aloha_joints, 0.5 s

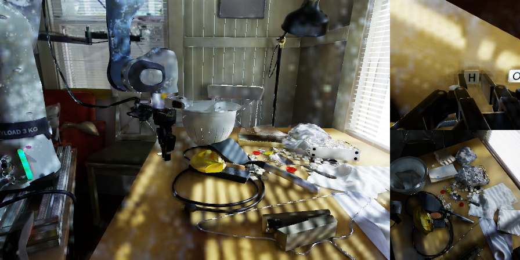R joints 1 17 3 -157 -13 175 18, 375 48 17, 0 0 -100, 0 100 0, 26. Camera 151 -671 315, 40 88 -27, 91 -42 1
[0.020, 0.298, 0.047, -2.743, -0.235, 3.056, 0.314, 0.30]

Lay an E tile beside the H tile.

[-0.150, 0.049, 0.189, -2.683, -0.035, 2.747, -0.059, 0.03]
